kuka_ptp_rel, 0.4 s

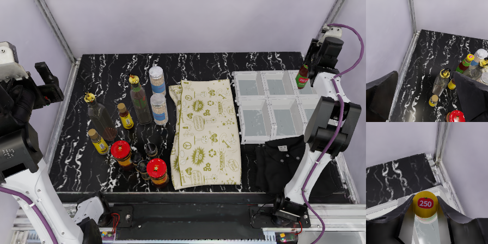R joints -18 118 94 3 0 -1, 579 -494 183, 89 -29 -35, -30 -95 1, 32. L joints 25 57 100 -55 13 3, 230 380 463, 96 21 -20, 22 -98 1, 86. Camera -177 6 953, 51 2 -86, 0 -100 -2

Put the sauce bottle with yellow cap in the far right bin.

R: PTP_REL {A1 0.00, A2 0.37, A3 -0.64, A4 0.90, A5 -0.01, A6 -0.01}
R: GRIP(0.0)
